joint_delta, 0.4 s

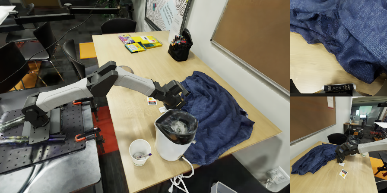R joints -8 163 132 -14 -9 -8, 651 -71 17, 71 5 -70, 6 -100 -1, 55. Camera 252 -480 662, 31 62 -72, 92 -38 7

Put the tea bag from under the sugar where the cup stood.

R495475514494491494498
